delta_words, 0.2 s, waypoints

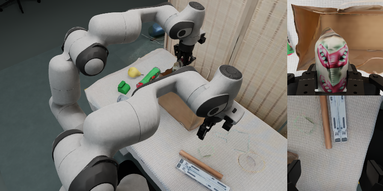R 254 794 479, 0 100 0, -66 0 -75, 85. L 196 800 887, -6 100 5, 63 8 -77, 30. Camera 1170, 0 77 64, 100 0 0

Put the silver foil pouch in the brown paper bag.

R right 0 tipaway 0 open 1 L left 2 down 109 away 2 tipaway 7 ccw 1 tipleft 6 close 1
